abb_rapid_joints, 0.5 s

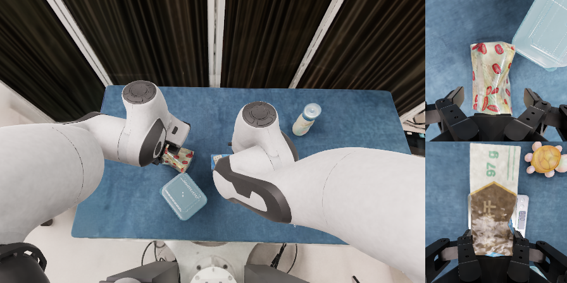R joints 4 5 16 -147 -4 152 65, 420 -89 91, 0 0 -100, -100 -6 0, 45. L joints -11 6 -1 -143 0 150 54, 461 157 100, 0 0 -100, -94 35 0, 85. Camera 177 -1 850, 39 1 -92, 3 -100 0
T_ROB_R: MoveAbsJ [4.2,5.5,16.4,-146.9,-3.8,152.0,65.5], vmax, fine, tool0;
T_ROB_R: g_MoveTo 45.5;
T_ROB_L: MoveAbsJ [-10.6,6.4,-0.5,-143.3,-0.1,149.9,54.4], vmax, fine, tool0;
T_ROB_L: g_MoveTo 84.7;

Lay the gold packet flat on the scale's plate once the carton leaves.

T_ROB_R: MoveAbsJ [4.6,10.3,15.3,-146.7,-7.2,156.3,67.9], vmax, fine, tool0;
T_ROB_R: g_MoveTo 45.7;
T_ROB_L: MoveAbsJ [-10.9,13.4,-0.5,-142.9,0.0,156.3,54.1], vmax, fine, tool0;
T_ROB_L: g_MoveTo 84.5;
